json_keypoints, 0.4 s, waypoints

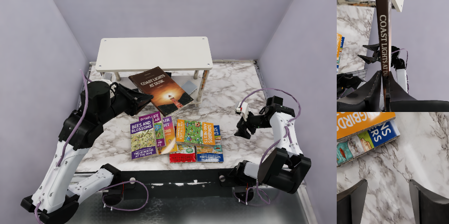R 216 -304 123, 30 59 -75, 89 -46 -1, 64. L 212 110 414, 72 -61 -33, 19 -28 94, 9. Camera -146 52 945, 49 -2 -87, -3 -100 0
{"right": {"points": [180.1, -374.9, 212.6, 178.3, -284.6, 123.2, 253.2, -322.9, 122.4]}, "left": {"points": [125.8, 183.5, 453.0, 214.6, 105.8, 427.1, 209.2, 113.8, 400.1]}}

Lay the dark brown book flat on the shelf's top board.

{"right": {"points": [180.2, -374.8, 212.6, 178.1, -284.2, 123.3, 253.5, -322.8, 122.6]}, "left": {"points": [182.7, 141.2, 481.2, 289.1, 85.8, 470.4, 286.8, 89.0, 450.8]}}
